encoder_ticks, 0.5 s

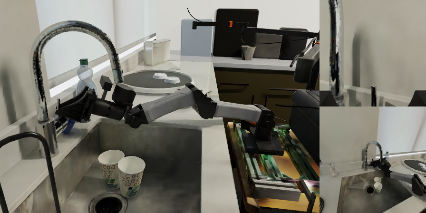R joints 22 168 149 41 -5 3, 707 306 105, 82 43 38, 47 -88 -1, 40. Camera 280 972 403, 15 -92 -36, -99 -16 1
2300,3959,3746,2514,1990,2079,40

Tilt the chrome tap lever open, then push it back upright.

2297,3957,3749,2525,1987,2087,0
